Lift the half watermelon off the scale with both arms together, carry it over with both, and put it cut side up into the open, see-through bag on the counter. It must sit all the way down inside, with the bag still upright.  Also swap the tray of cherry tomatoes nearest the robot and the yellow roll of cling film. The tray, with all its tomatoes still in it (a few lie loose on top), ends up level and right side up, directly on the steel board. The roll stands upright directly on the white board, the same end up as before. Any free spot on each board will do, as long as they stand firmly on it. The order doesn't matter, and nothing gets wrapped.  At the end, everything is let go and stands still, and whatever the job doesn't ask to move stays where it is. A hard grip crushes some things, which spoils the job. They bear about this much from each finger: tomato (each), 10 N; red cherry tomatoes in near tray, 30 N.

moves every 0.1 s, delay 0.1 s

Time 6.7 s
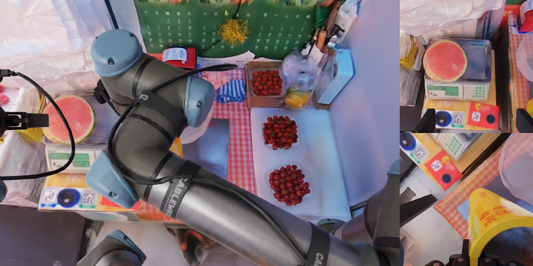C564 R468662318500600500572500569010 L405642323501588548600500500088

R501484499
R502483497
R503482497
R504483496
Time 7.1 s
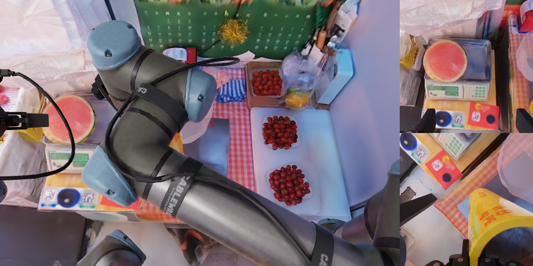C564 R469657317500600500572500569010 L405642323501588548600500500088

R505483496
R506485494
R507485493
R508486493
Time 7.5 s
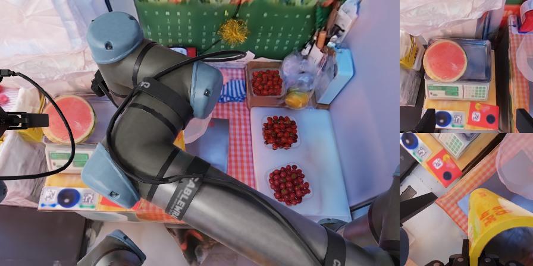C564 R471652315500600500572500569010 L405642323501588548600500500088

R508486493
R508486492
R508486492
R509486492
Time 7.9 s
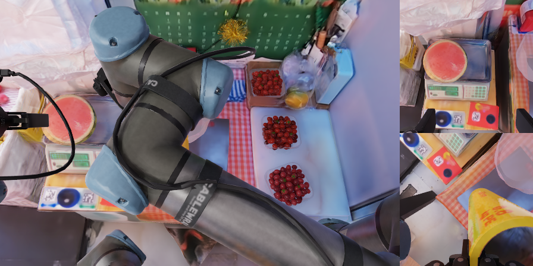C564 R474648313500600500572500569010 L405642323501588548600500500088

R509487492
R508487492
R508487492
R508486492
